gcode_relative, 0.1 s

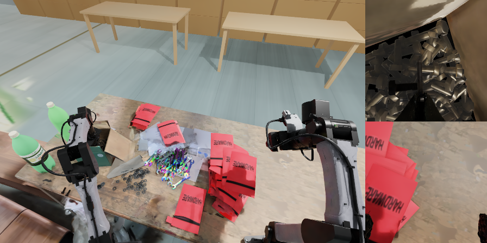R 274 -347 323, 50 2 -87, 1 -100 -1, 94. L 500 508 80, 20 19 -96, 93 -34 13, 7. Camera -123 46 867, 70 -3 -71, -5 -100 0

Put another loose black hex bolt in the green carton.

T2 G91 G1 X0.3 Y-0.1 Z-0.3 A0.0 B0.0 C0.0 S0.0
